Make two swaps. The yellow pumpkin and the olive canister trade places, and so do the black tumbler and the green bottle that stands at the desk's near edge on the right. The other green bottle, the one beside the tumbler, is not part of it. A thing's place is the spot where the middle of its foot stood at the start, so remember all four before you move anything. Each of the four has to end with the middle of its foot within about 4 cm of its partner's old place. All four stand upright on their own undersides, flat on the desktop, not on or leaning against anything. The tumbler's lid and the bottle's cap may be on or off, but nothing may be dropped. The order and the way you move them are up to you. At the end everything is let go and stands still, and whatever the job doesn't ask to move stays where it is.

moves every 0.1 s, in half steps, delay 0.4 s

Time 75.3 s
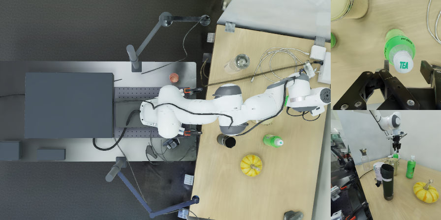C588 R699955273501600498534501594057e585851258

hold
R499474501
R499450501
R475420488
R450396475
R406396451
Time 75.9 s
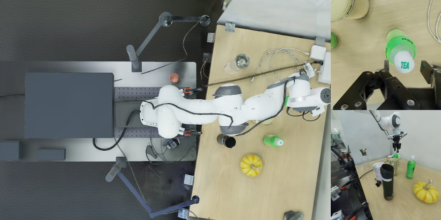C588 R699954272501600498534502594057e584850258

R367408432
R334434417504498502530
R313456411507496502530
R307476411507496499527
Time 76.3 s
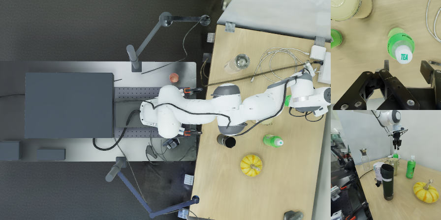C588 R697943270501600496535503594057e579845258

R307488414507496496517
R308500416506498495507
R311506418505498493500
R314512419506498492500
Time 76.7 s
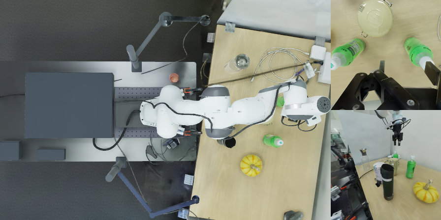C588 R678933256498600496535504594080e563833255

R317514419506496492500
R319514419505496490500
R324514420505498490500
R328514425505498490500
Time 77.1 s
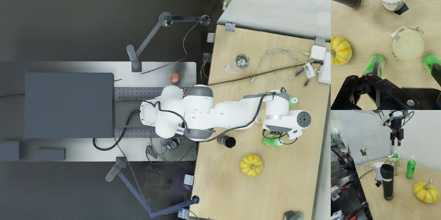C588 R653933241497600496535505593088e543825255

R332512426503498489500
R354510439503496489500
R375508447500496489500
R418506470499496490500
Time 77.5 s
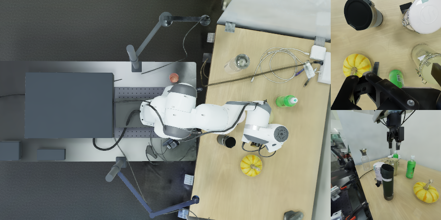C588 R629935226496600498535504593088e525822257

R452506487498496491500
R476506498496494493500
R486508499496494493500
R490510498496496493500
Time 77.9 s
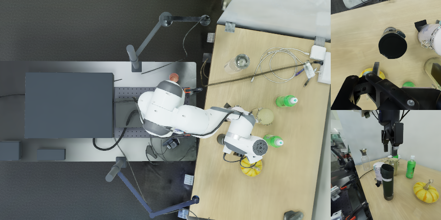C588 R610935217497600500536501593088e511822260

R492510497496496493500
R492506497496496496500
R492502497
R496500498
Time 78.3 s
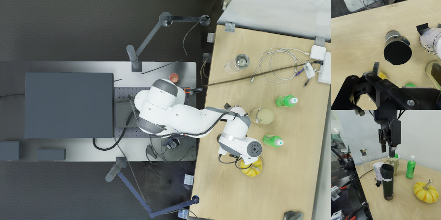C588 R608935217499600500535500594088e507823261

hold
hold
hold
hold
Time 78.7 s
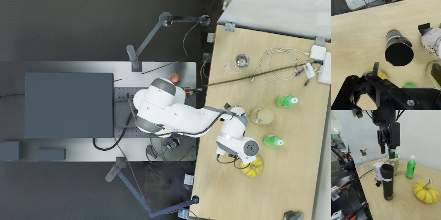C588 R607936217501600499534501594088e505823262

hold
hold
R501512499
R500522497
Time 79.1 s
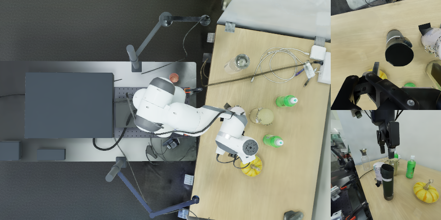C588 R607936217501600498534501594088e505823262

R497548497
R497570497
R497582497
R500586497
R502572496
R503558494
R504542496
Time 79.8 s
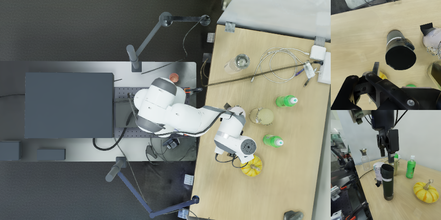C588 R606945217502600498534501594088e509823261

R504530496
R503520497
R503512497
R501508499
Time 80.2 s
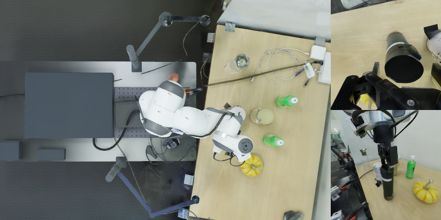C588 R606952217501600498534502594088e514822259

R501506499
R501506499503502500460
R501506499503502500460
R501504499503502500460
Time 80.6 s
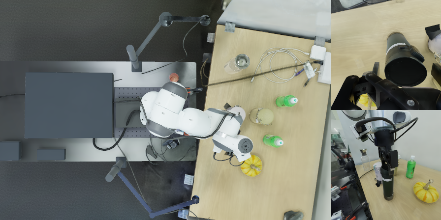C588 R607954216501600498534502594088e517822258

R501504499503502500460
R501502499503500500460
R503502500501500499460
R503502500501500499460
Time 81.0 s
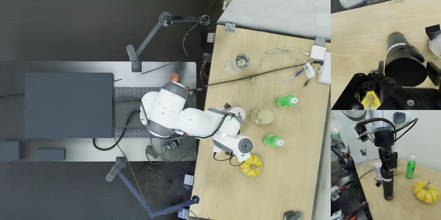C588 R607954216501600498534502594063e517822258

R504502502
R503502503
R503502503
R503502503
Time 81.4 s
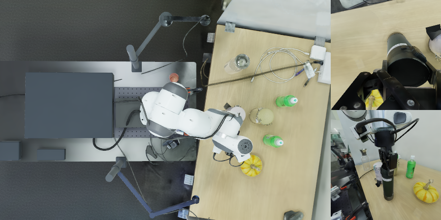C588 R606954216501600498534501594063e517822258

R503502503
R503502503
R503502503
R503502503
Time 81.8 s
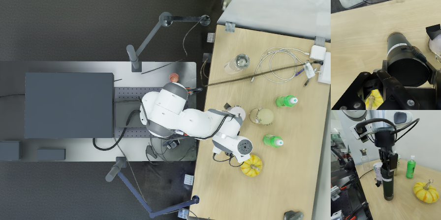C588 R607954215501600498534501594063e516822258

R501502504
R501502504
R501502504
R501502504
R501478504
R501456504
R501422483
R499388460
R496380416
R491386378
R485430351
R484470341
R487514365497500508490
R493544392498498510490
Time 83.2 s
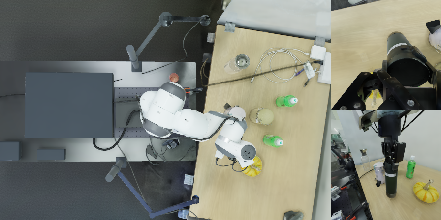C588 R609942207503600500534499594063e515822257

R503550429497498508490
R506544456497498506490
R508526476
R506510486
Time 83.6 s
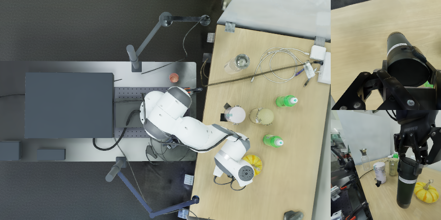C588 R606942187503600500535499594063e520822253

R507498490
R506492492
R506486495
R506482495
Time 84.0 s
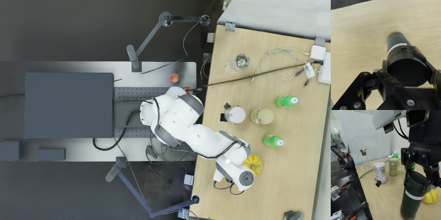C588 R606952182500600499534501594063e529822248

R504478496
R504478496
R504478496
R504478496
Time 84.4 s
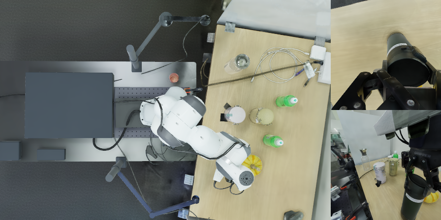C588 R606953182499600499534501594063e531822247

R503478497
R500482500
R497486503
R495490507
R494494508
R495498510
